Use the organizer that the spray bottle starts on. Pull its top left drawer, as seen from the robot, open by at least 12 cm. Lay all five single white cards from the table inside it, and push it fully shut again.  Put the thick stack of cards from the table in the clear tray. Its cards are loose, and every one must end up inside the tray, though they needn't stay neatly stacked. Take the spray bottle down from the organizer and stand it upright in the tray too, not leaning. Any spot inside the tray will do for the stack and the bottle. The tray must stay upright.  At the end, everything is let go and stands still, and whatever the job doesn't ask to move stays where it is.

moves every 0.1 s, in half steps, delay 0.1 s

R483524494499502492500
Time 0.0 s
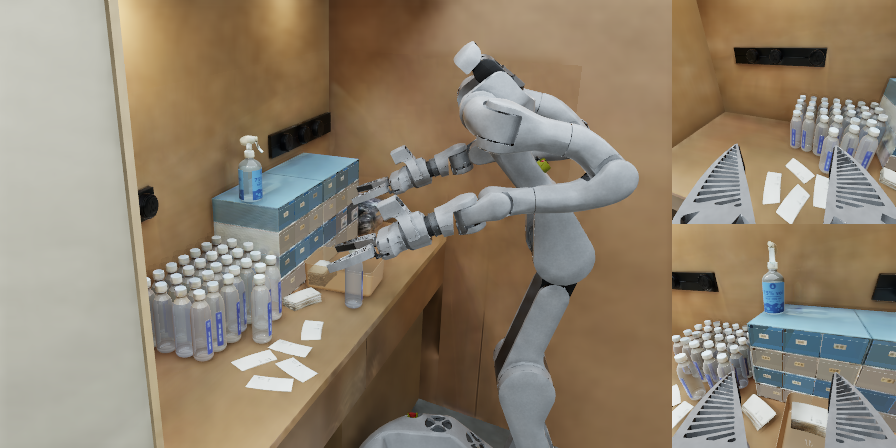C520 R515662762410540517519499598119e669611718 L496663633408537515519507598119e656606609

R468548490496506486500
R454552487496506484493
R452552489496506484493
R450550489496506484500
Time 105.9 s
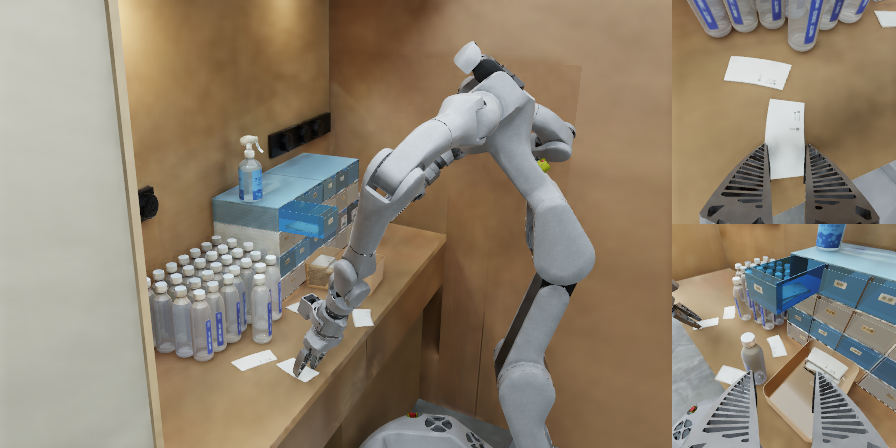C520 R535683769428565478468497595077e665625742 L478746640467587537576502565048e521590582

L498462500
L494444501
L490458501
L488480500
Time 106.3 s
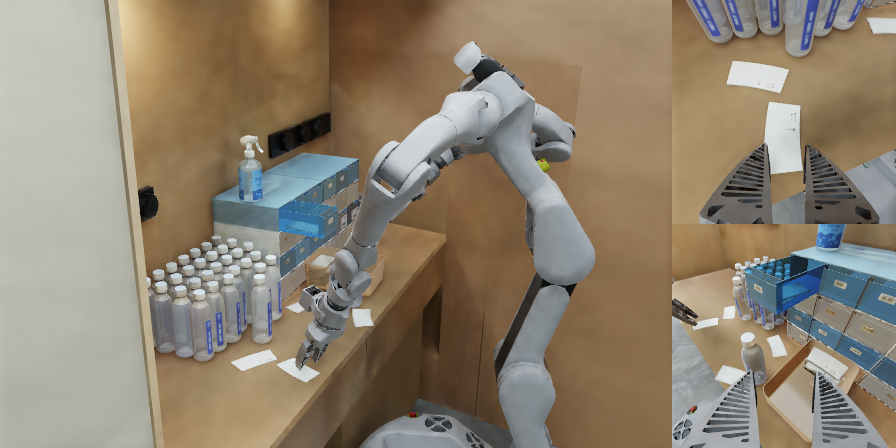C520 R535683769428565478468497595077e665625742 L479740640467587537576501565048e523585579

L496496499
hold
hold
hold
L503470493500500500521
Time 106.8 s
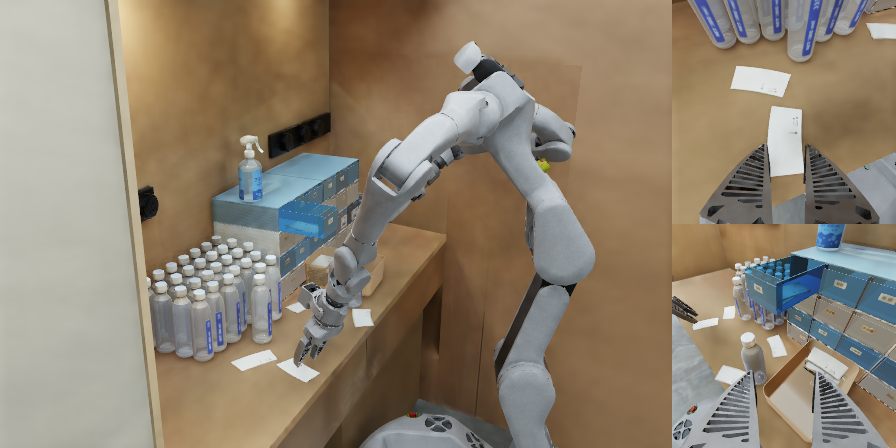C520 R535683769428565478468497595077e665625742 L478739640467587537576502565048e524584578

L510440488500500500521
L499460496502498502520
L486494504502498502510
L493514505500500500506
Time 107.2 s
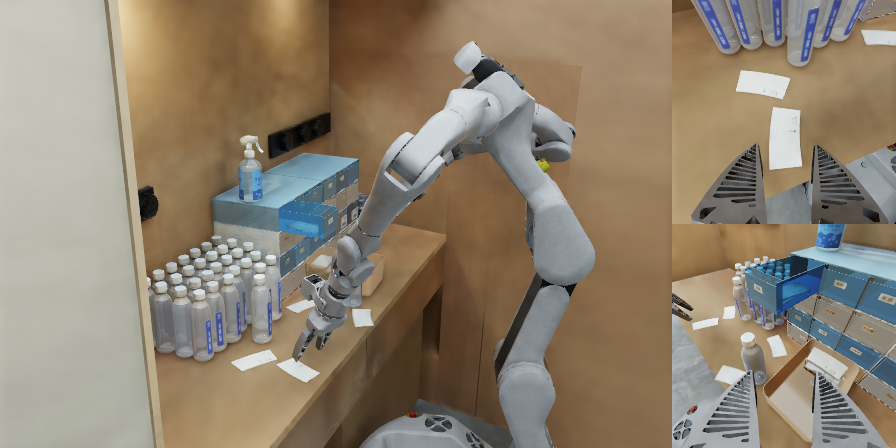C520 R535683769428565478468497595077e665625742 L479733638467587537576502565072e528580574

L501518504
L501514504
L498514502
L496512503e482504517
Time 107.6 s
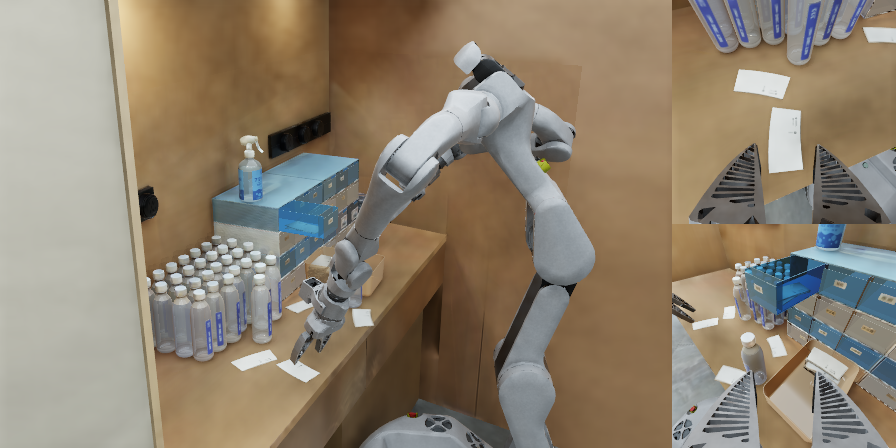C520 R535683769428565478468497595077e665625742 L479735639467587537576502564075e526581576

L498512500e482504517
L492508503
L492504503
hold
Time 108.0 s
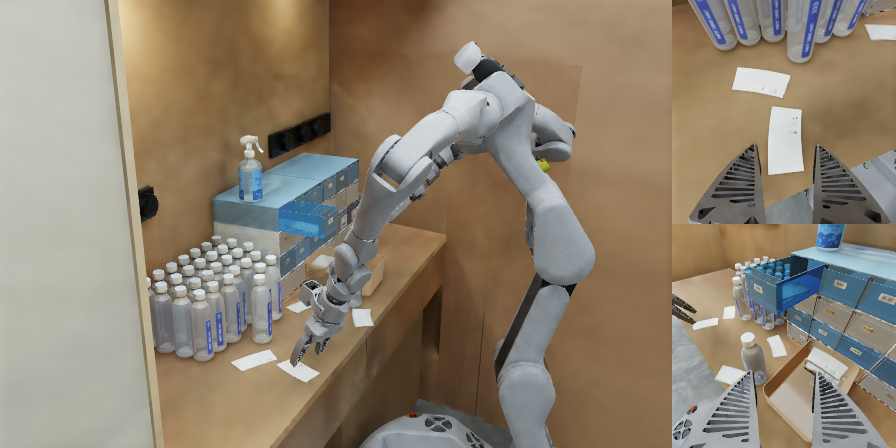C520 R535683769428565478468497595077e665625742 L479737639467587537576502564075e523582578

hold
hold
hold
hold
hold
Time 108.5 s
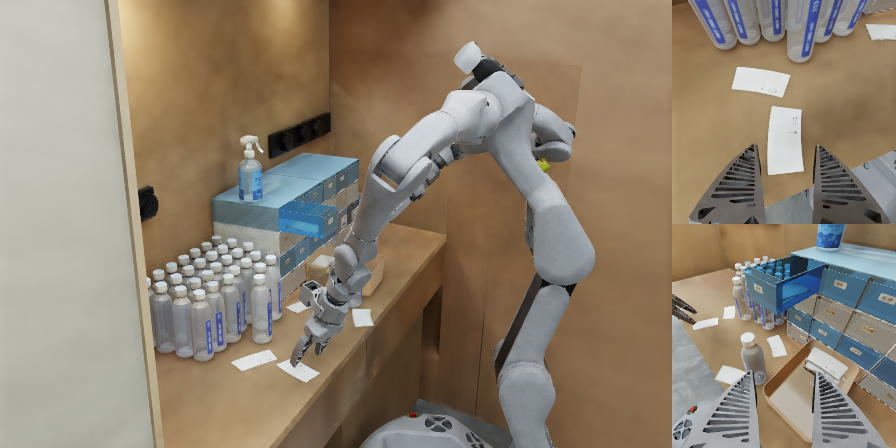C520 R535683769428565478468497595077e665625742 L479738639467587537576502565075e523583579

hold
L493516505500498500495
L488530512500498500495
L492542515500498500490
L496544515500498498494
L507532505
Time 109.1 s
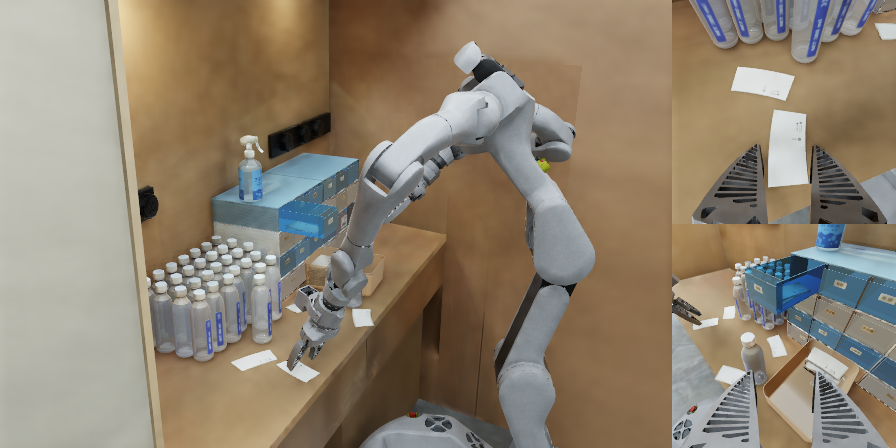C520 R535683769428565478468497595077e665625742 L475744642465587536574502567063e520587583

L515520494
L517512489
L514510488
L511506492500502500495
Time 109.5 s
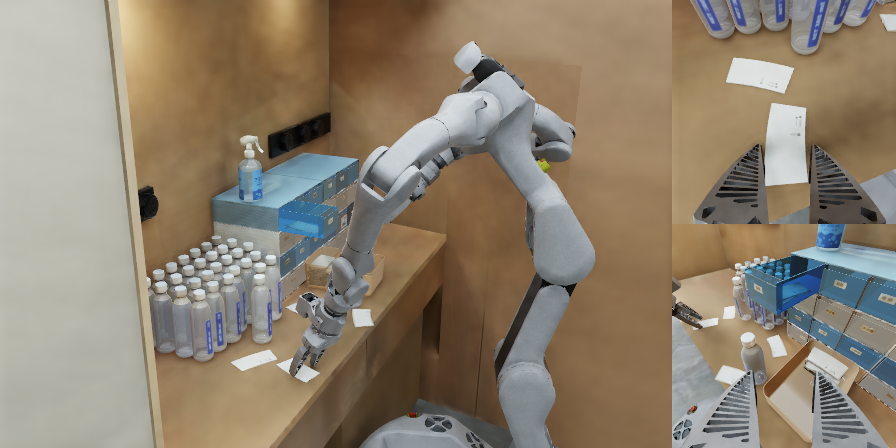C520 R535683769428565478468497595077e665625742 L477746641466587536574502567063e519590584

L507504495500502500495
L506502497
L506502497
L508500499502500500495
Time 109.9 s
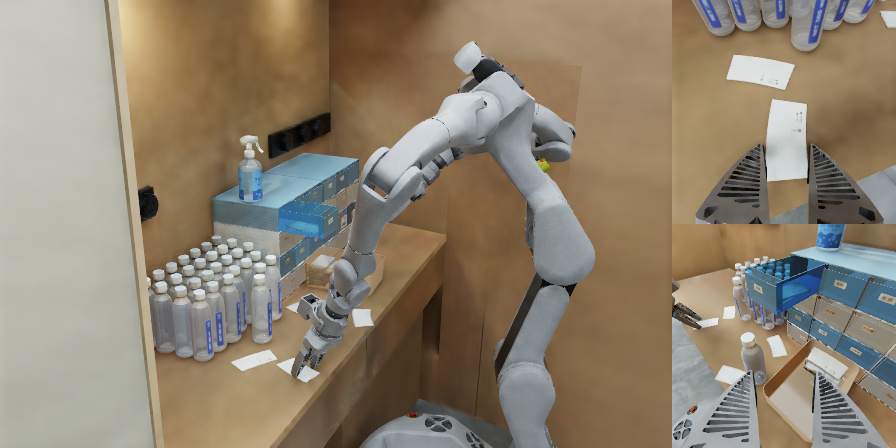C520 R535683769428565478468497595077e665625742 L477747640466587536575502566058e519590584

L508500499502500500495
L508502499500502500491
L508502501500502498494
L506500501
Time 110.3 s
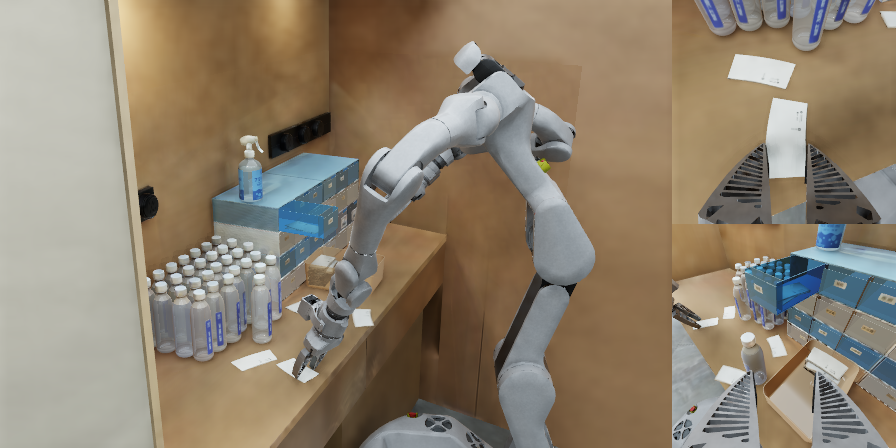C520 R535683769428565478468497595077e665625742 L478747639465587536575502567051e520590583

L506500501
L506492501
L506482501500500500507
L500462502e522474473
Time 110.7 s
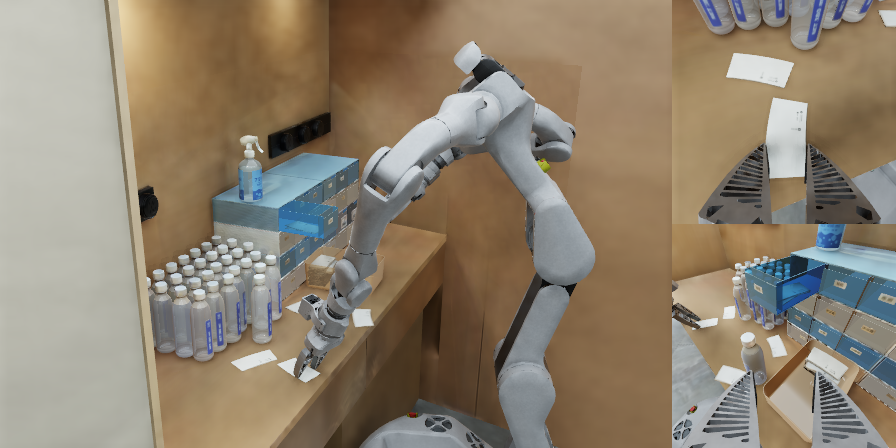C520 R535683769428565478468497595077e665625742 L479746639466587536575502566051e520589583

L498446500
L496462499
L494484499
L496496499
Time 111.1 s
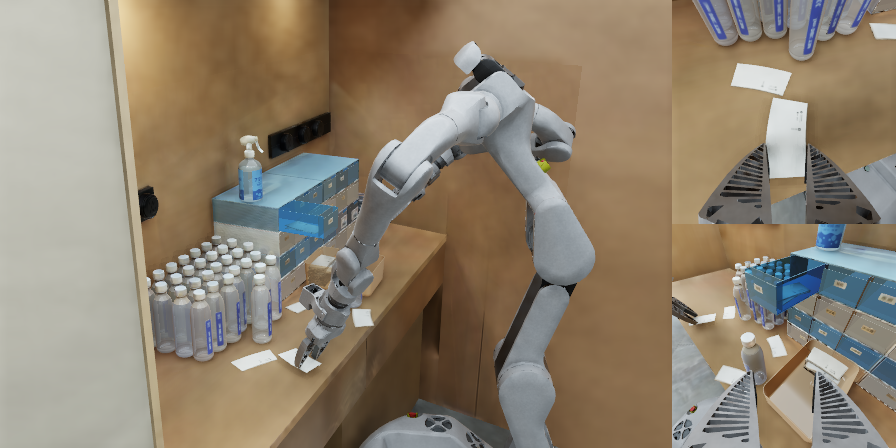C520 R535683769428565478468497595077e665625742 L479739640466587536575502567051e524585578

hold
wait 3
L500476512
L501452524
L496426553500498498500
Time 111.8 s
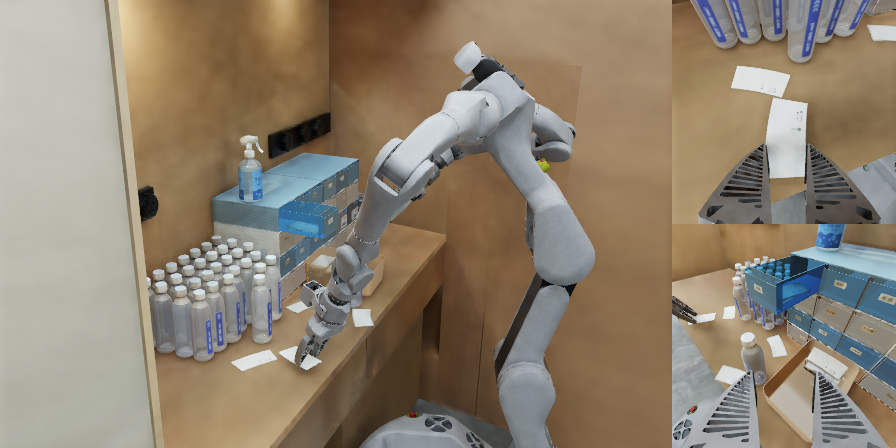C520 R535683769428565478468497595077e665625742 L479736641466587536575502566051e524583578

L495416574499496496500
L493410588500498498500
L497412587498498498500
L499412587497498496500
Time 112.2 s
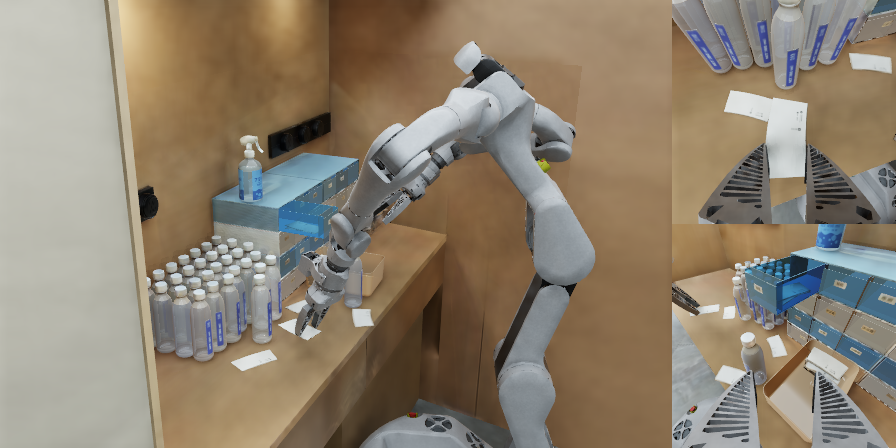C520 R535683769428565478468497595077e665625742 L479721655467588534573501569051e523574579

L499414587
L499414587498500498500e475466534
L501416587497498496500e473468538
L510424583
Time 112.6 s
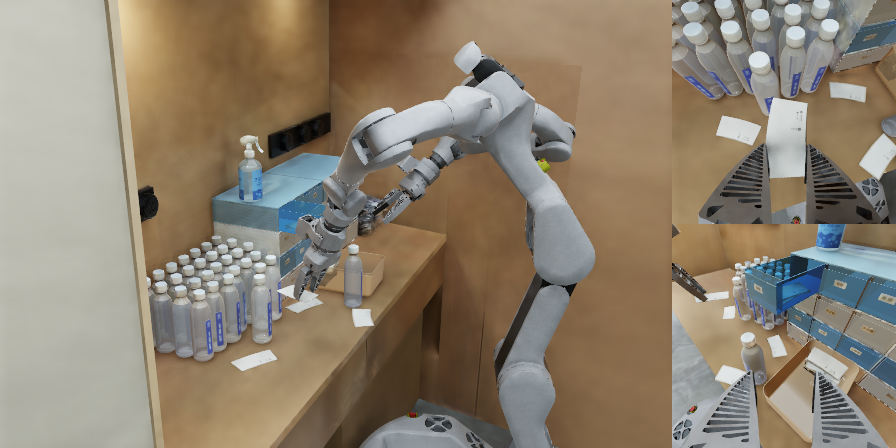C520 R535683769428565478468497595077e665625742 L477702672468589532571500571051e518566585

L510424583497500496500
L503418587497498496500
L501416587
L496416585498498498500
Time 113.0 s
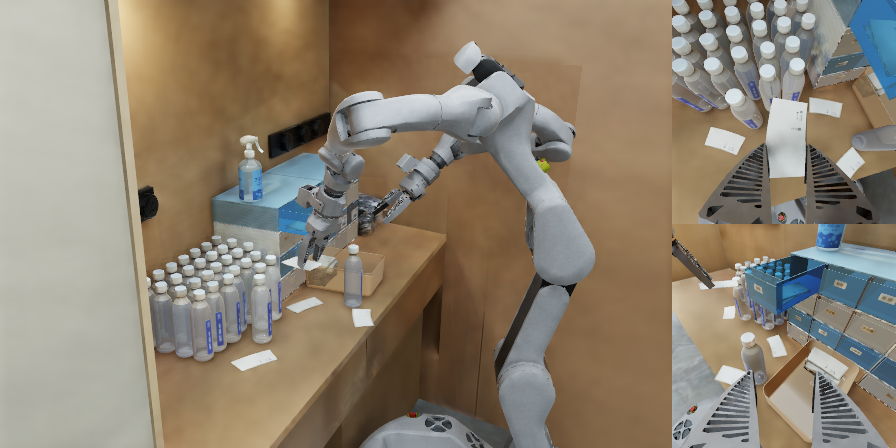C520 R535683769428565478468497595077e665625742 L480687688471591530569498572051e512558596

L494416586
L492416586498498500500
L496416585498496498500
L495420590498496498500
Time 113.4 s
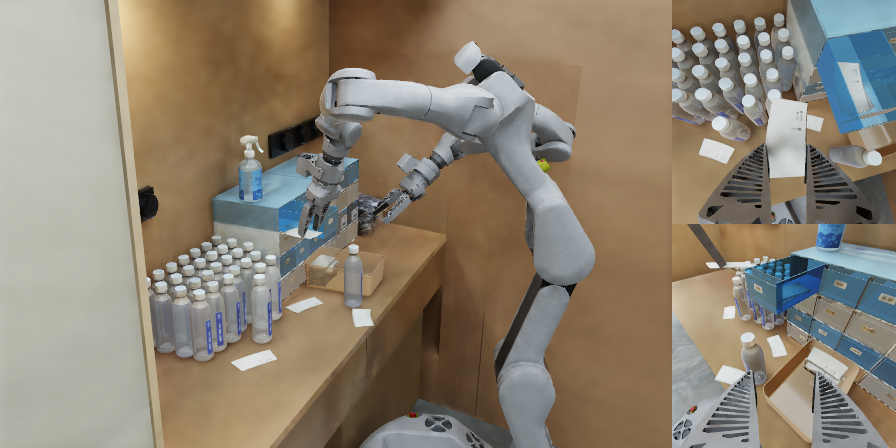C520 R535683769428565478468497595077e665625742 L480670705472592529568497574051e510547610

L493426592498498498500e513434601
L492450586495492493500e514444613
L488466583492488489500
L489478578492486487500
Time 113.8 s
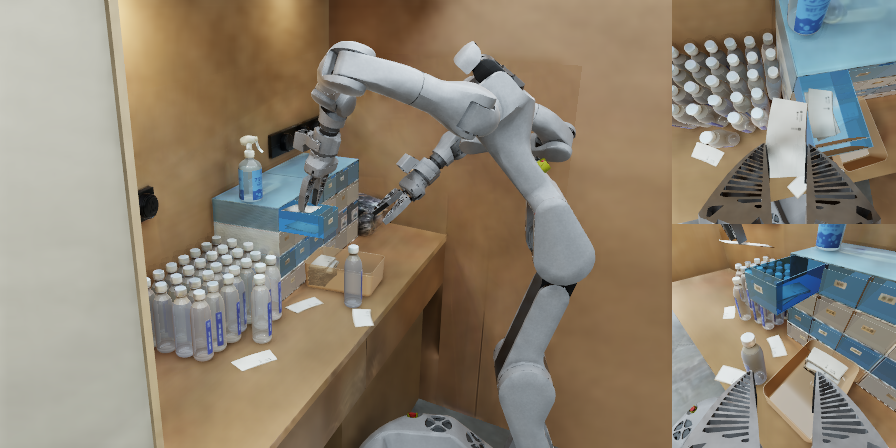C520 R535683769428565478468497595077e665625742 L478658722475594525563496577051e511537628

L496490553495492491500
L506500554497496494500
L511504565497496494500e493540560
L513504577497494492500
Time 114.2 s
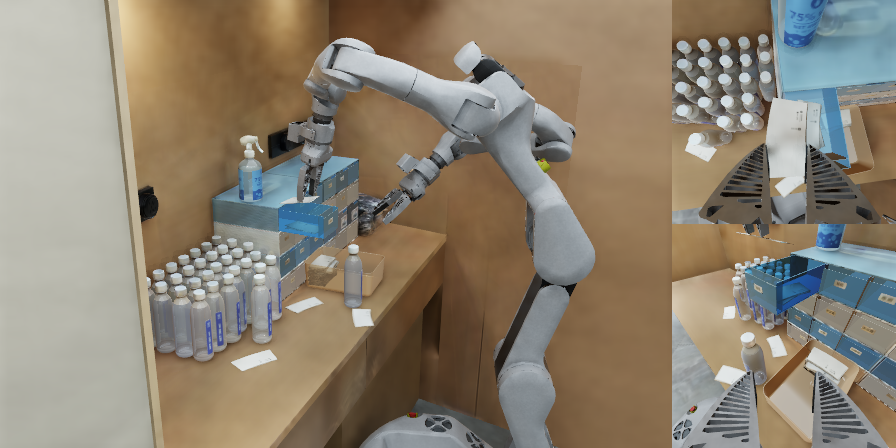C520 R535683769428565478468497595077e665625742 L477655734479596520558496581051e512539644

L515514548497496492500
L518538538497498494500
L517550544
L518546538
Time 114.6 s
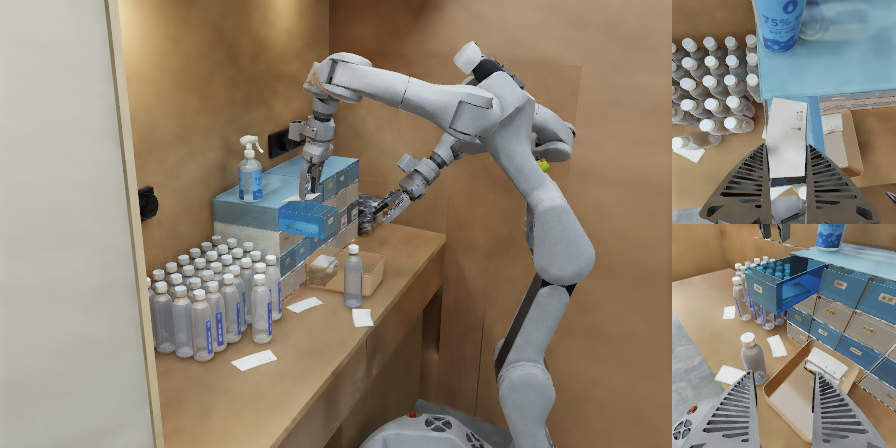C520 R535683769428565478468497595077e665625742 L478658744481596519556495583051e511546653

L511554521
L503568508e499524518
L505562503e500522514
L503544508
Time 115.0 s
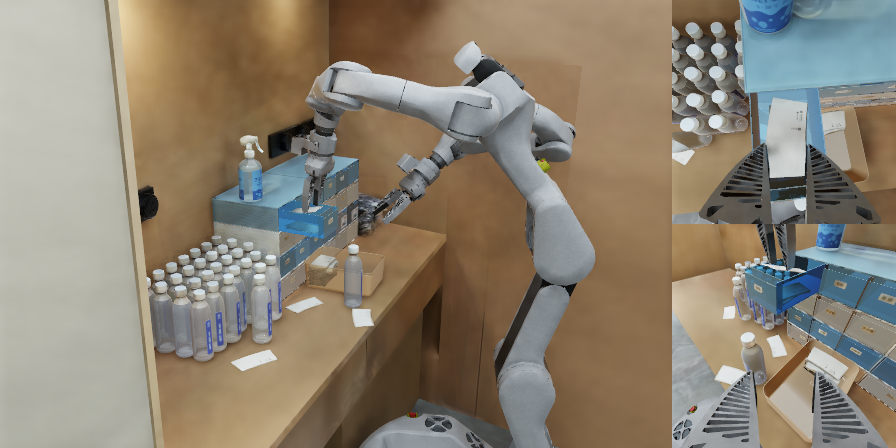C520 R535683769428565478468497595077e665625742 L480670747481597518556496582051e511552659

L503540506
L503528504502500500514
L503512504502500500507
L503504504
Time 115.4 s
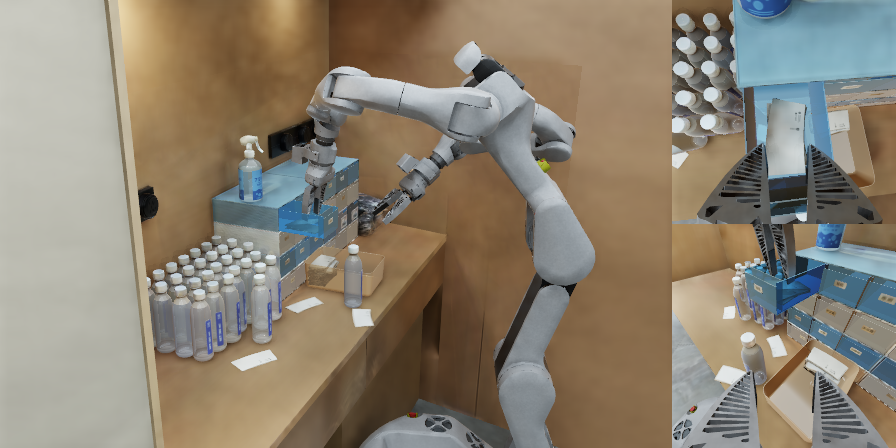C520 R535683769428565478468497595077e665625742 L480676747481596518557495582057e510555660

L502502502
hold
hold
L502474502
L500444502
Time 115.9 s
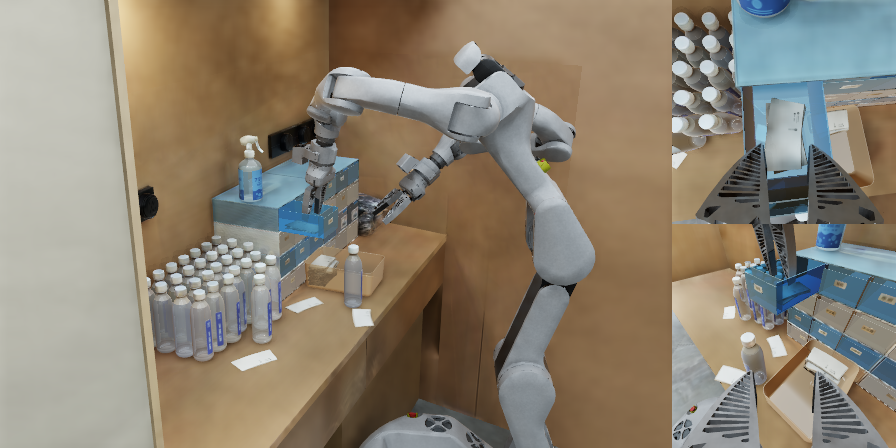C520 R535683769428565478468497595077e665625742 L480675747481596519556495582058e510554660

L498426500
L496424499
L495452497
L494480499
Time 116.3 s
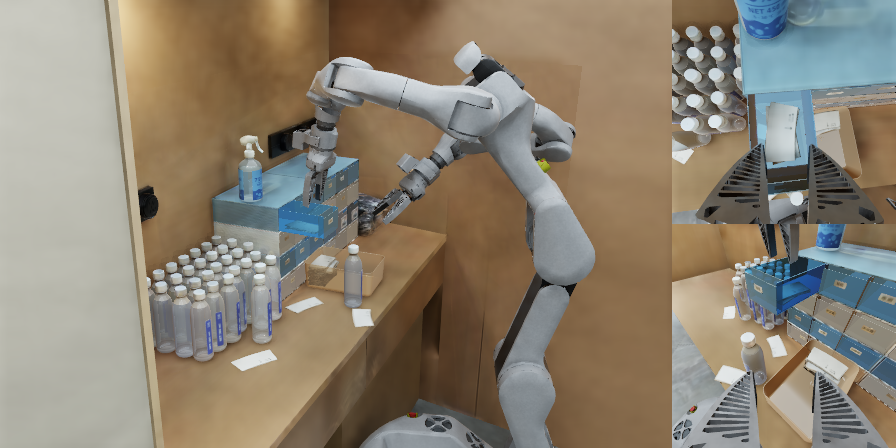C520 R535683769428565478468497595077e665625742 L481664748482596519556494582058e512549658

L498496498
L500496498
hold
hold
hold
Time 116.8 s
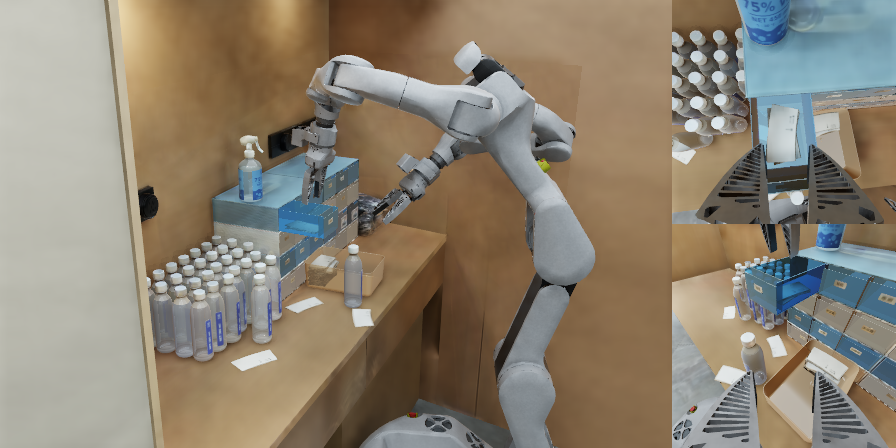C520 R535683769428565478468497595077e665625742 L480662747481596519556495582058e512548657

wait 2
L500502474500494500500
L498504448498488502500
L494502430499484504500
L495502424501482504500
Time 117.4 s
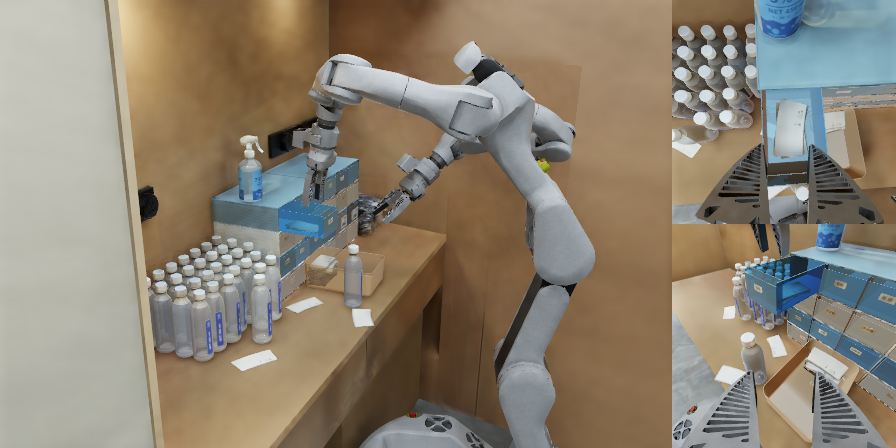C520 R535683769428565478468497595077e665625742 L481663741480596517553496585058e510546652

L493502422501482504500
L493500451501488504500
L493500453501488504507
L495502438499484504507
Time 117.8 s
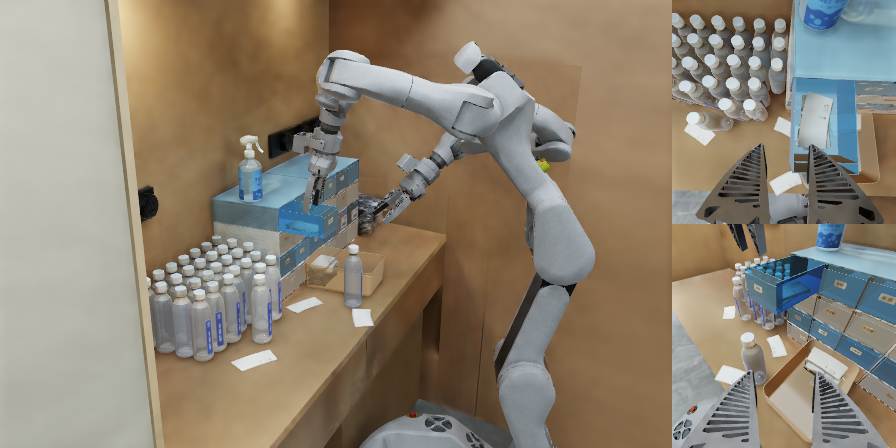C520 R535683769428565478468497595077e665625742 L481663729476596515544497590059e509543641

L493502424499482504505
L493498454500488502500
L495498454500488502500
L497502438499486504500
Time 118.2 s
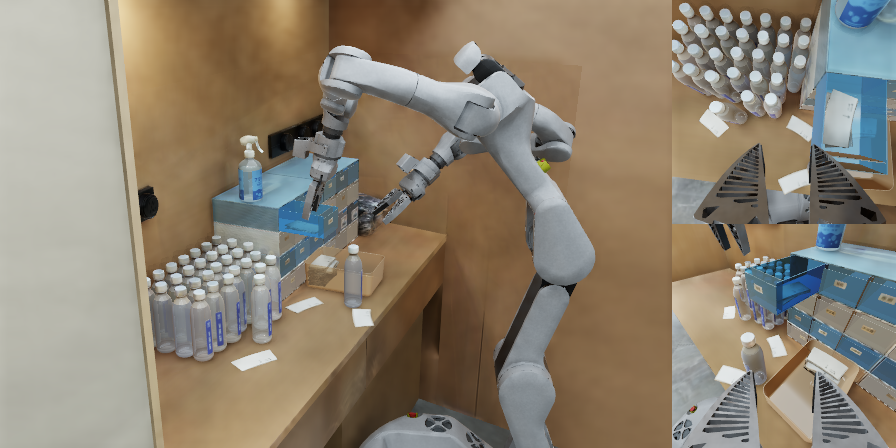C520 R535683769428565478468497595077e665625742 L480664717472595512536498593063e509540633

L495502424499482504500
L495498454501488504500
L493500454501488504507
L493506438501486504507
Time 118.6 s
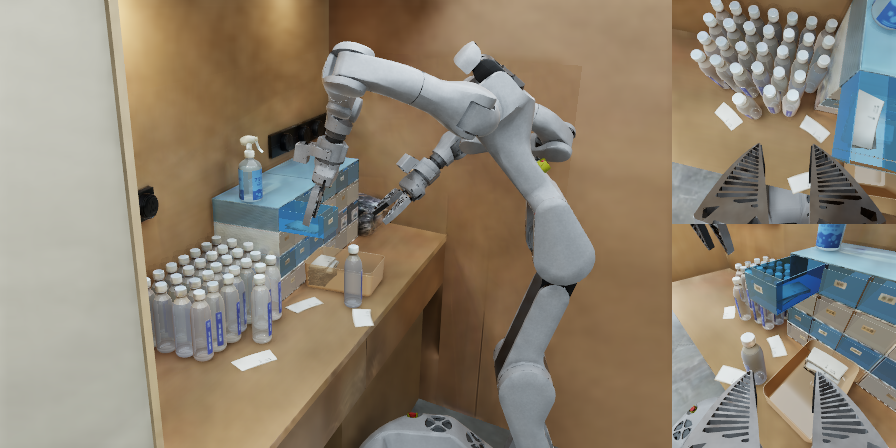C520 R535683769428565478468497595077e665625742 L480665705469595509528500596064e511538626

L491508426501482504505
L494502456501488504500e512482482
L488508459501488504507e511486490
L487516449501484506507
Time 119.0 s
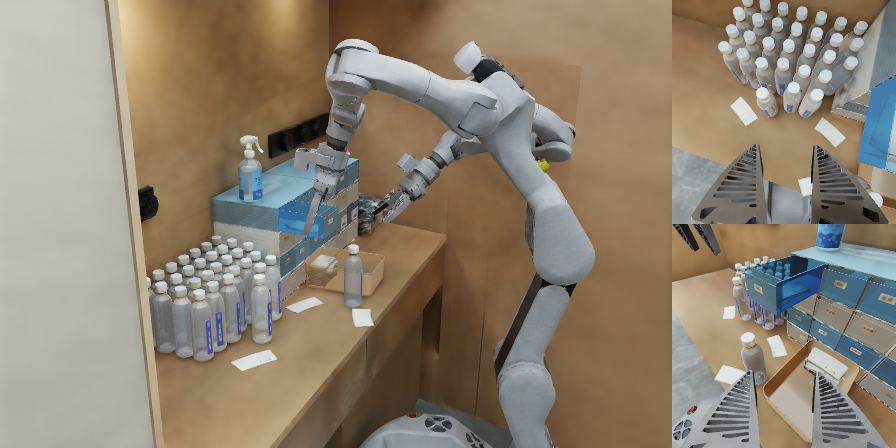C520 R535683769428565478468497595077e665625742 L479667693467594505518501598071e512536619

L487522435501480506500
L491512463501488504500
L485520468501488504500
L480536457501482506500
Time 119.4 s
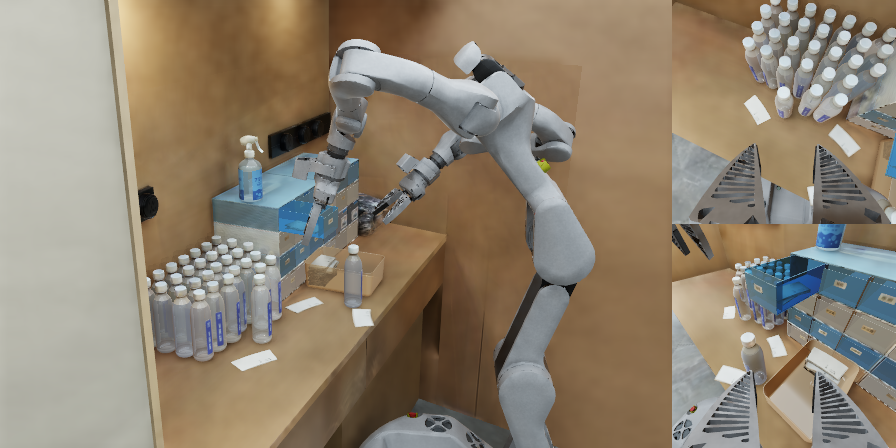C520 R535683769428565478468497595077e665625742 L477671683464593501508502600075e513537616

L480548446501478506500
L489530469501488504500e495510505
L487534478500488502500e490516514
L476546475501484504500
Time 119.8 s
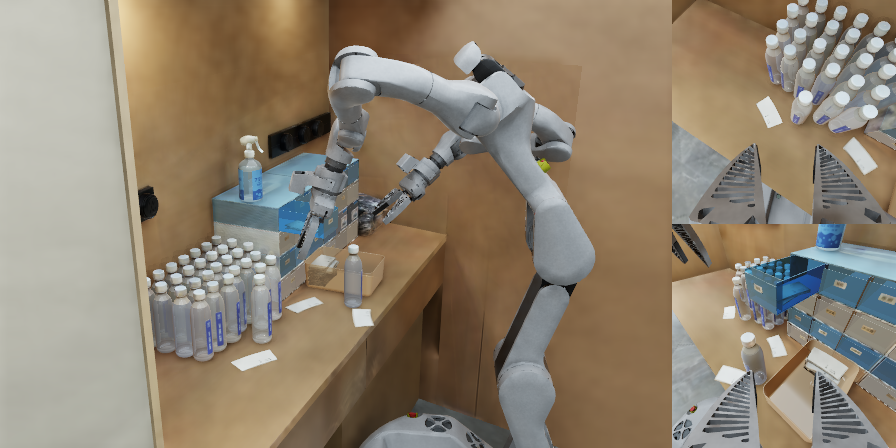C520 R535683769428565478468497595077e665625742 L474678675461592497497502600075e511541616

L473562466499480506500
L485542480501490504500
L484544488500490502500
L472556488501486504500
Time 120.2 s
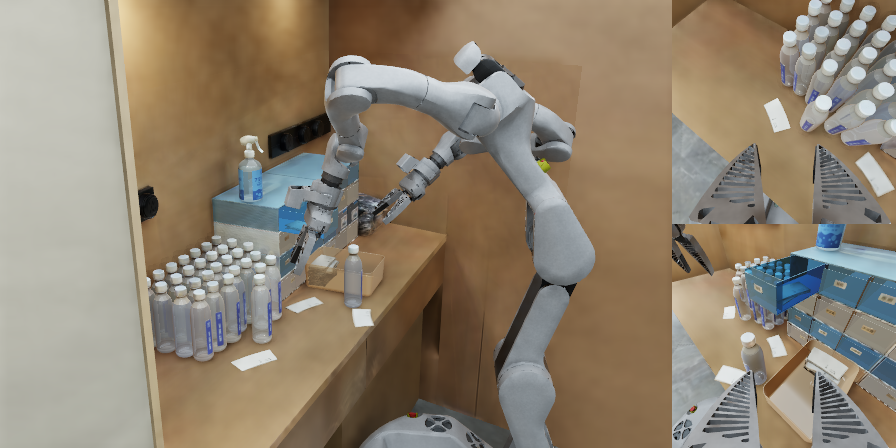C520 R535683769428565478468497595077e665625742 L470687669459591492486503599075e507548619

L469570482499484504500
L482548490500490502500
L483548494500490502500
L473558492501486504500
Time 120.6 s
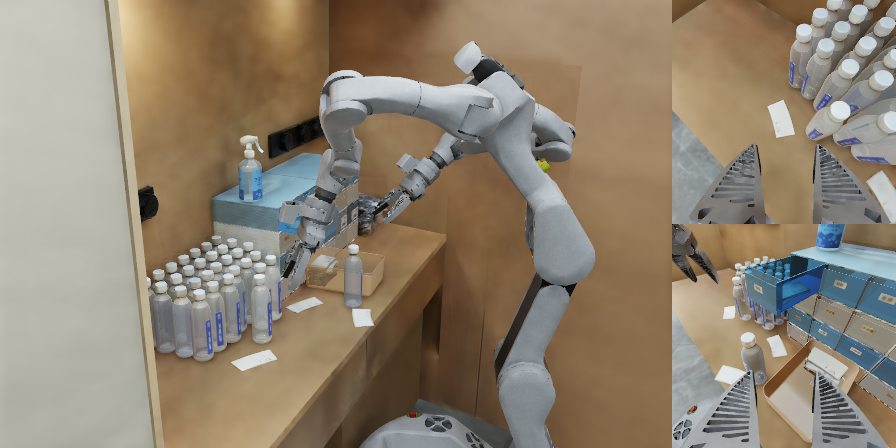C520 R535683769428565478468497595077e665625742 L466696667459590488478503597075e504555623

L470572490499484506500
L483548494501492504500e489554510
L485548496500492502500e493554505
L476560489498486502500
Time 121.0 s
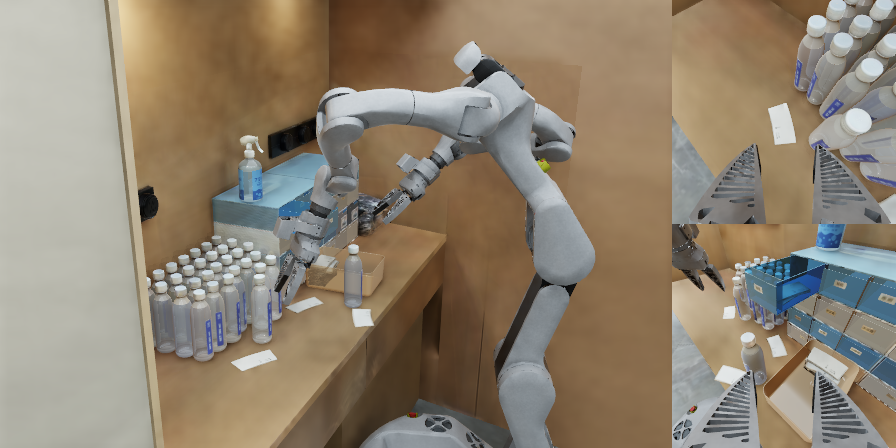C520 R535683769428565478468497595077e665625742 L460707665457589484469502595075e502567627

L474574486499484504500
L485548492500490502500
L485548494500490502500
L477560493501488504500
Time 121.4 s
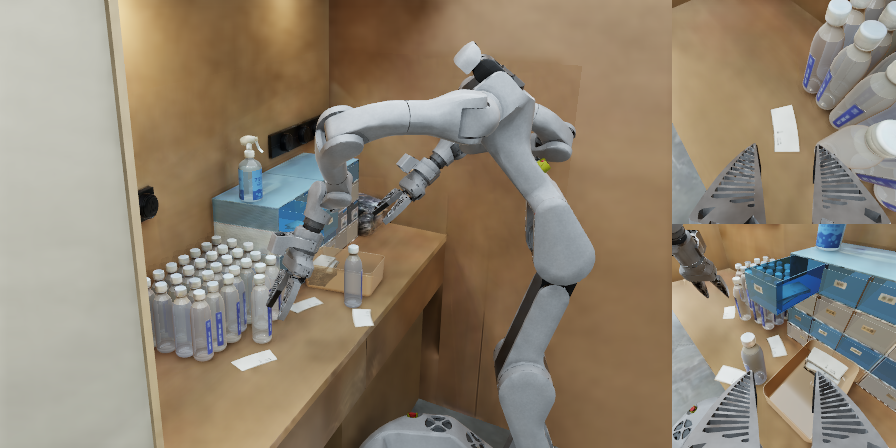C520 R535683769428565478468497595077e665625742 L455717663457588480461502592075e501577630

L478570489499486504500e504576516
L487550492498490502500e505558507
L494544489498494500500
L493540493
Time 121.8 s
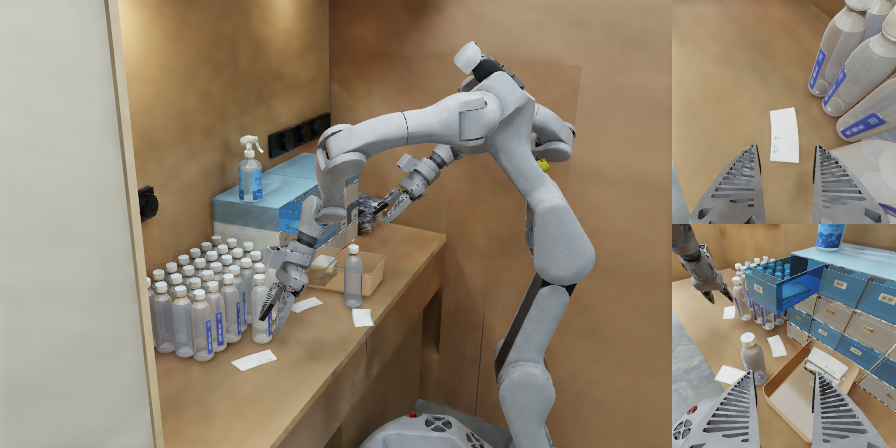C520 R535683769428565478468497595077e665625742 L452727661457587476455502589075e501586632

L492538497
L492532499
L492524499502500500500
L494520501
